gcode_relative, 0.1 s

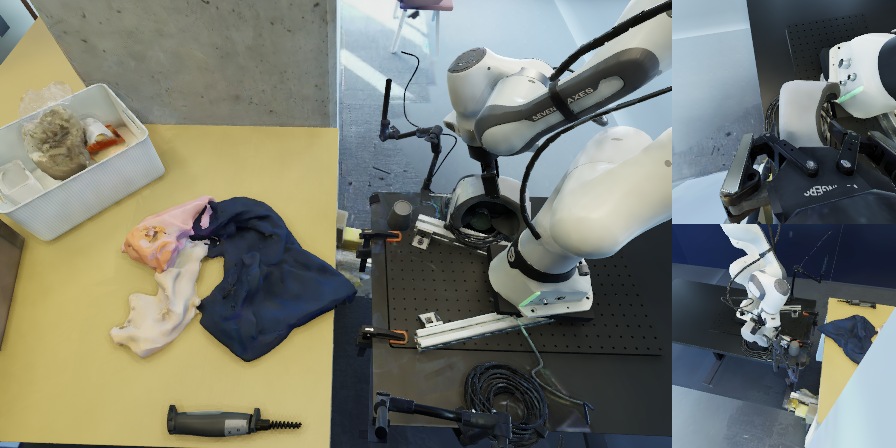R 61 -195 151, -45 6 -89, 12 99 1, 87. Camera 394 411 889, 4 -53 -85, -100 -8 0

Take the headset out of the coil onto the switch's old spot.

G91 G1 X-1.5 Y0.2 Z-6.5 A0.0 B0.0 C0.0 S86.7
